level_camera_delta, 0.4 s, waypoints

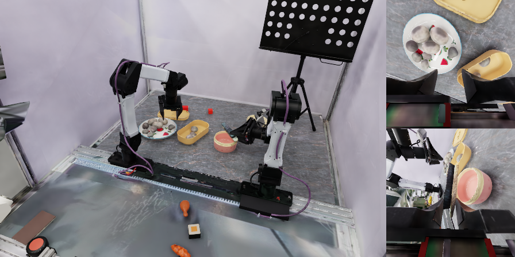R 194 713 1014, -80 18 58, 36 90 22, 32. L -117 716 1170, -13 93 35, 98 6 19, 65. Camera 817, 0 56 83, 100 0 0

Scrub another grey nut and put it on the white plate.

R500500500500500500468 L607513515505427497499
